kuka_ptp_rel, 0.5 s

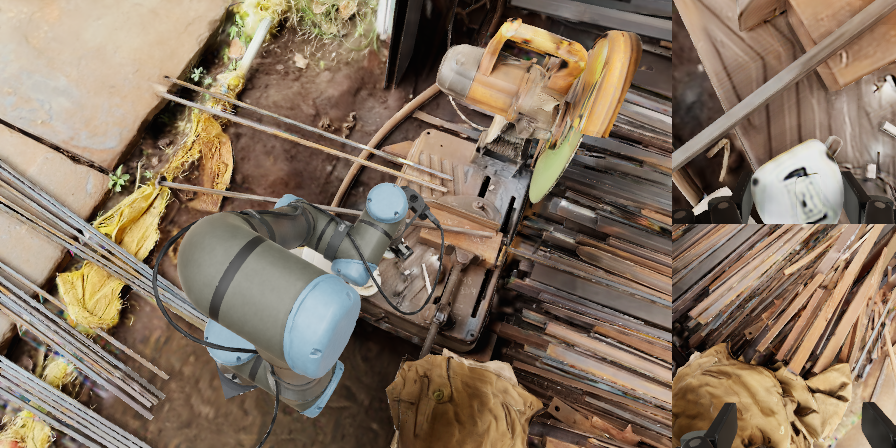R joints -73 -55 -112 -78 83 14, 375 -276 598, 47 0 -88, 2 -100 1, 88. L joints -50 -94 -144 -25 88 18, 375 349 189, 14 5 -99, 37 -93 1, 64. Camera 112 -20 1420, 12 35 -93, 94 -34 0

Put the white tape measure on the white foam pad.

L: PTP_REL {A1 23.92, A2 10.94, A3 -9.85, A4 -4.20, A5 -7.51, A6 55.15}
L: GRIP(24.4)
